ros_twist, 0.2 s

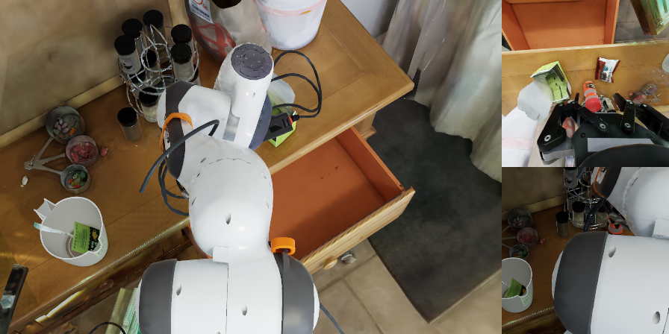R 419 131 164, 14 23 -96, -68 73 8, 82. Camera -206 -91 1384, 40 10 -91, 25 -97 0

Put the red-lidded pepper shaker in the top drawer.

twist: {linear: {x: 0.090, y: 0.105, z: 0.038}, angular: {x: -0.25, y: -0.07, z: 0.07}}
gripper: {position: 0.082}
